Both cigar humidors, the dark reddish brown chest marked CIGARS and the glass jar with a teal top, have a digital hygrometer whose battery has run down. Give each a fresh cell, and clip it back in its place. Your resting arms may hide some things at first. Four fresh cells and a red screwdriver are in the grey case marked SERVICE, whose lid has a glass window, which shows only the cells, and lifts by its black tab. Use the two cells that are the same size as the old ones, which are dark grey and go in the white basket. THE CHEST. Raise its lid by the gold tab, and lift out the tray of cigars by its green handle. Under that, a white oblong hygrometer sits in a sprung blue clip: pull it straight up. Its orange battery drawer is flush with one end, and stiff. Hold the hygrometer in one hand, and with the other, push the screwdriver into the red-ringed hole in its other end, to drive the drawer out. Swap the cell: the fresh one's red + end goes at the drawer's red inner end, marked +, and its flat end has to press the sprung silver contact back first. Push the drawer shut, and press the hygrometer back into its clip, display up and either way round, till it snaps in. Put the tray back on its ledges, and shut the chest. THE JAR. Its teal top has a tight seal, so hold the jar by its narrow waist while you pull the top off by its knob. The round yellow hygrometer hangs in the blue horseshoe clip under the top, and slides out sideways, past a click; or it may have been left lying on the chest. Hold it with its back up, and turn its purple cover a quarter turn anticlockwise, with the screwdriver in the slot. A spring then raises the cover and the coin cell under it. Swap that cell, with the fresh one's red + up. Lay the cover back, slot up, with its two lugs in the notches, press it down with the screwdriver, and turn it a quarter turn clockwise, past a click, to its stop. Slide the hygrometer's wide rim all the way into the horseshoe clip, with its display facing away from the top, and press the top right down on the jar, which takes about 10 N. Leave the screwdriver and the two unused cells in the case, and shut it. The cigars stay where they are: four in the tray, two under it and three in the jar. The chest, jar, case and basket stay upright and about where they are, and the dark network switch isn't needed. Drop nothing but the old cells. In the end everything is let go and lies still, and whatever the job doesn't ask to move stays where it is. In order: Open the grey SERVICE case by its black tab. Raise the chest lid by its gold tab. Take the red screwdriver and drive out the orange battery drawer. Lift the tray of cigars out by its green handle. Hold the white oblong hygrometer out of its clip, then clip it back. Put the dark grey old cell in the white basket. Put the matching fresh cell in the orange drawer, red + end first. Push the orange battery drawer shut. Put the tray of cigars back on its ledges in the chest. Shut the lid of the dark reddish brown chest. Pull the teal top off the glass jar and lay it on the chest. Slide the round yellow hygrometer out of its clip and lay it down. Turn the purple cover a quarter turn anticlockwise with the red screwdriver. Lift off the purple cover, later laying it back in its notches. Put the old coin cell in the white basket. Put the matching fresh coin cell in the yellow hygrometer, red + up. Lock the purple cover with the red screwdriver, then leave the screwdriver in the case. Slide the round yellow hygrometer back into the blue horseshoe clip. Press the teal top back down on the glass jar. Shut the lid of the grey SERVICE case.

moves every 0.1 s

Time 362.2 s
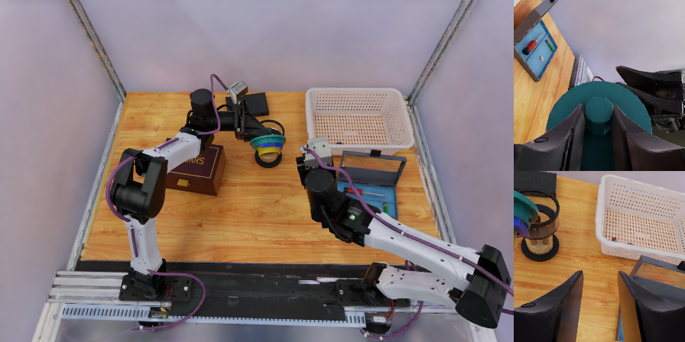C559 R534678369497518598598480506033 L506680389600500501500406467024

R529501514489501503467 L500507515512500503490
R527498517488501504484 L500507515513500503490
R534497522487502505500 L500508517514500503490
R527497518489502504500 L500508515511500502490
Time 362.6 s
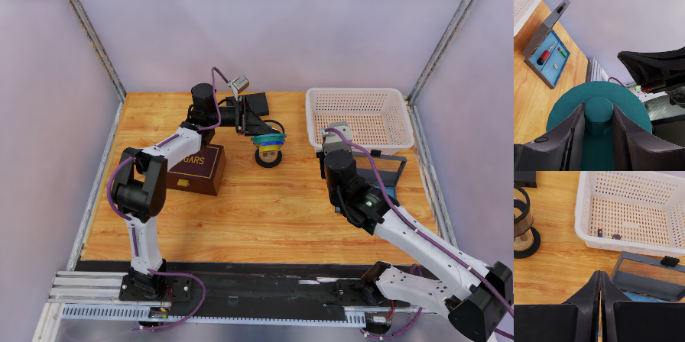C559 R546678374501528596598483504000 L507680391600501501501412453024

R523501518487501504500 L499508515512500503490
R522505521485500504500 L499508516513500503490
R528505528483502505500 L499506518515500503490
R523504522487502505500 L499506515512500502490
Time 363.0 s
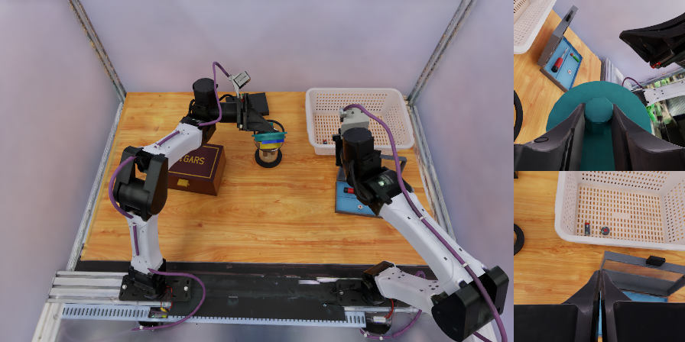C559 R556678381504539592599486502000 L508680394600502500502419441024

R519507521486501505500 L499508516513500502490
R518509523484501506500 L498509516514499503490
R524509529483504506500 L499508518516499503490
R529514531481506506500 L499507519518499503490
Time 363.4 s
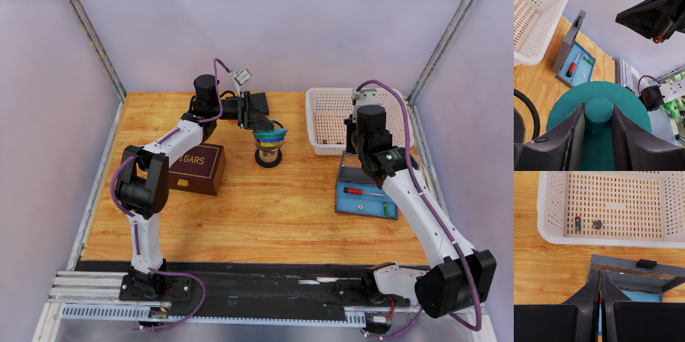C559 R563680389505551586600490500000 L508680396600503500502428430024

R526520528480505506500 L499507521519499503490
R523519523481504506500 L499509520518499503490
R524524520481505507500 L499510520518499503490
R525528517481506507500 L498511519518498503490
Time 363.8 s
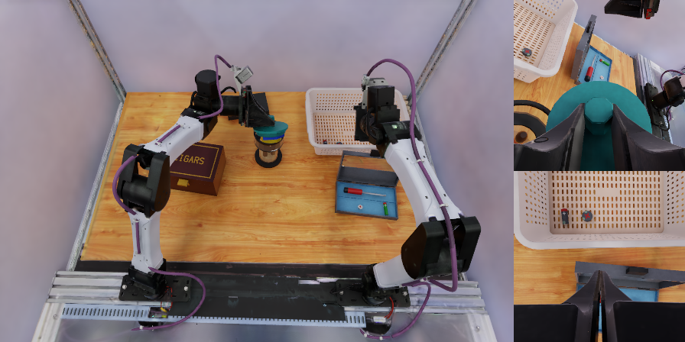C559 R571686398507566575600494496000 L509680400600505499502443418024

R526528515482506506500 L499510519518498503490
R527533511482506506500 L499510518518498503490
R527535507483506506500 L499510518518498503490
R529536505484506505500 L499511518519498503490
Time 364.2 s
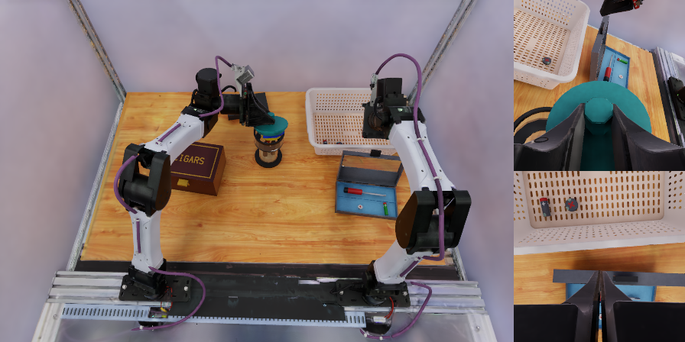C559 R581697402507579561600498490000 L509681403600506501503460408024

R521525503488505504500 L499510515514499503490
R518523502491504503500 L499511514514499503490
R514520501493502503500 L499510513514499503490
R515519502494502502500 L499511513514499502490
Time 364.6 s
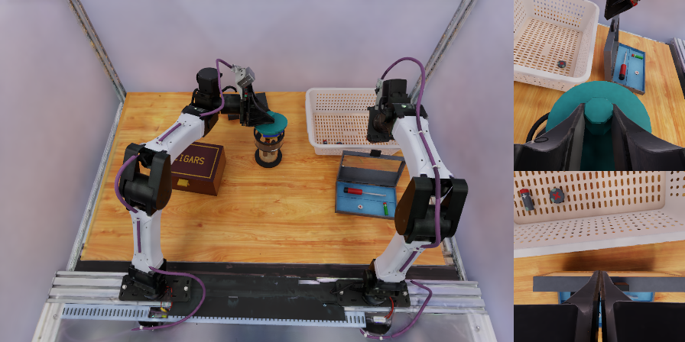C559 R585704402507584554599501487000 L509683405600508501503473404024

R516522502493503502500 L500510512513499502490
R513518502494502501500 L500510511509499502490
R509516502496502501500 L500511510509499502490
R507513502 L500511509509499502490
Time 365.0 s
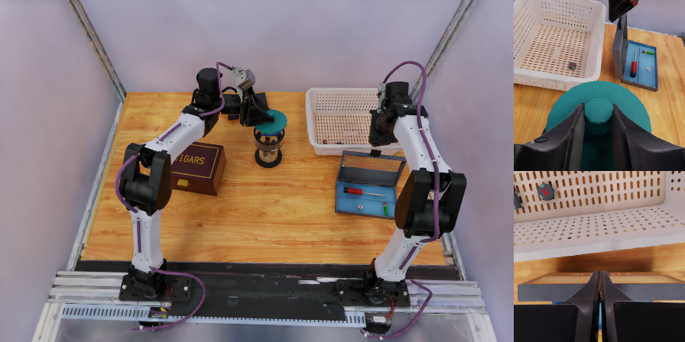C559 R587709402506586550599501486000 L509683407600508502503483401024

R507514502 L500512509509499502490
R507516502 L500512508509499502490
R508518501497501500500 L501513508508499502490
R508518502 L501514507508499502490
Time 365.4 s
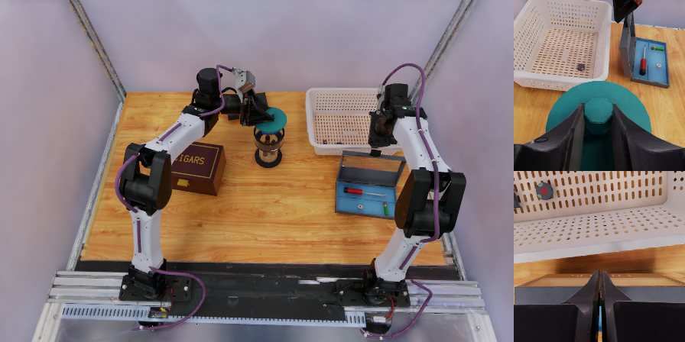C559 R588711402506587550599501486000 L508684408600509503504492400024

R508517502 L501515506507499502490
R507516502 L500515506505499502490
R507513501 L500514505502499501490
R506510502 L500514504
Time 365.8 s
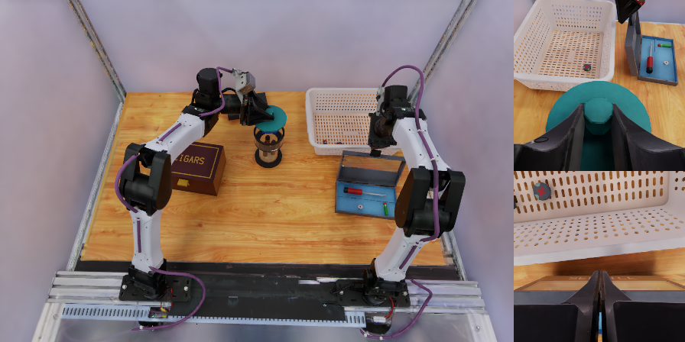C559 R588712402506587549599501486000 L508684409600509504504498400024

R506510501 L500514503
R507510501 L500515503
R507510501 L500514503
R506509501 L500511503
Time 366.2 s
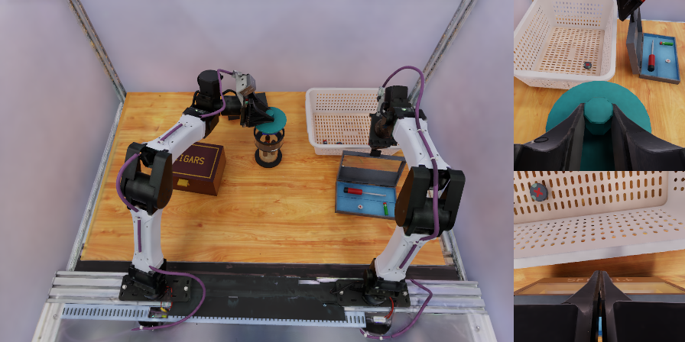C559 R589714402506587548599501485000 L508687409599510504504497400024

R503506500 L500505501
hold
L500497499
L500497500
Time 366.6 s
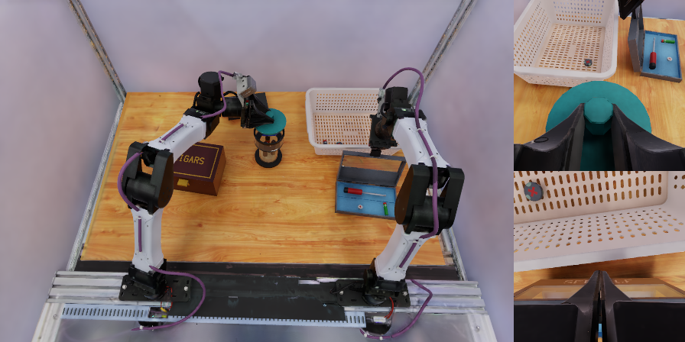C559 R589715402506588547599501485000 L508688410599510504505496400024

L500497499
L500497499
L500497499
L500498499
L500498499
L500498499
L500498499
L500498499
L499498500
L499498500
L500498500
L500498499
L500498499
L500498499
R499494491 L500502499501500501490
R498489483 L500506499501500502490
R496484472501501500500 L499510500
R494480462 L499513500499500504490
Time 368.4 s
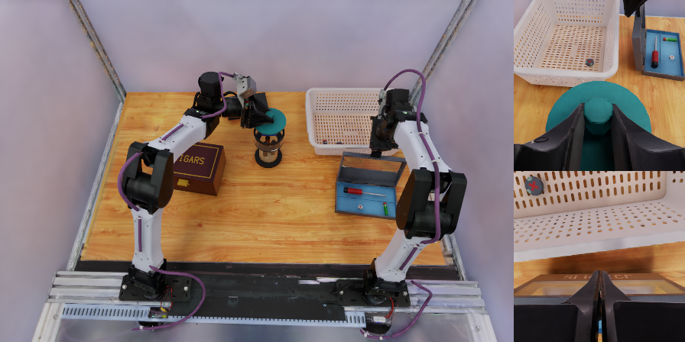C559 R589714400506587549599501485000 L508688410599510504505499400024

R493481454501501500500 L499516500499499504490
R493485450501501500500 L499517500498499505490
R494494459 L499514501498499504490
R493500460499500500500 L500513500498500503490
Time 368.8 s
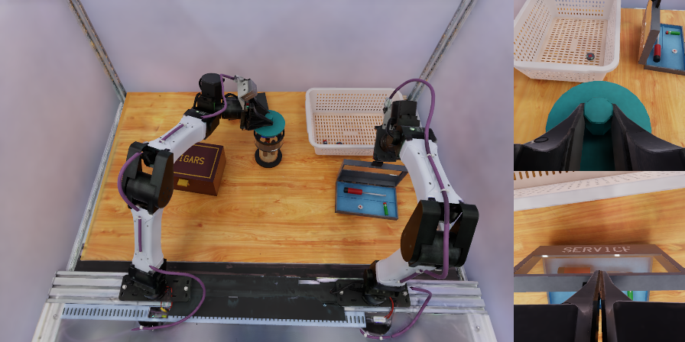C559 R588707387507584554599501485000 L508691410599513505505499400024

R492505460499500500500 L500510500
R493509464 L501508500
R492510461499501500500 L501508500
R493511463501501500500 L501508500
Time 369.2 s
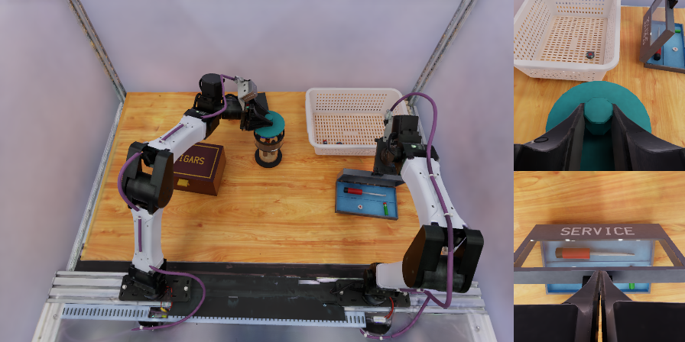C559 R586709376507583555599502485000 L508692409599514505505499400024

R493514467 L501507501
R494515468501501500500 L501506501
R494517471503501500500 L501505501
R495518475 L501504502
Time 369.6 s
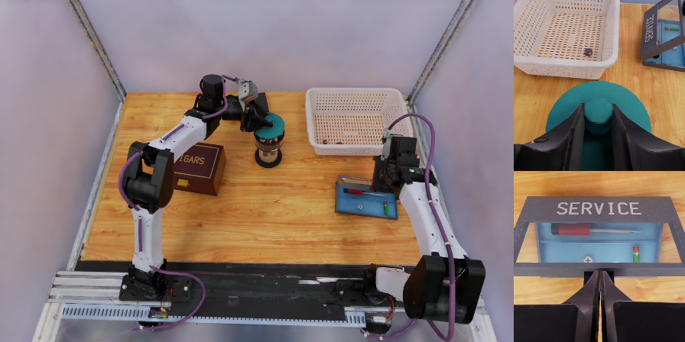C559 R585713367506582556599502486000 L508693409599515504505498400024

R495522475502502500500 L501501502
R496523479503502499500 L500499502
R497522483503502499500 L500497501
R498524484503502499500 L500495501
